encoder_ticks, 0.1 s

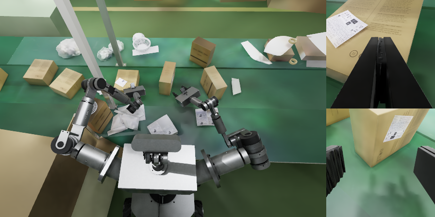R joints 128 -88 -93 -99 20 70 -5, 519 -103 178, 72 45 -52, 59 -79 13, 71. L joints -15 78 49 -92 -51 70 -143, 597 252 118, 78 35 -53, 34 -93 -11, 0. Camera -190 -36 1198, 48 3 -87, 4 -100 -2
3508,1052,995,925,2278,2846,1993,71,1875,2930,2606,996,1464,2845,421,0

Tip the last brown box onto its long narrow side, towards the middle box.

3508,1052,995,925,2278,2846,1993,71,1875,2930,2605,996,1464,2845,420,0
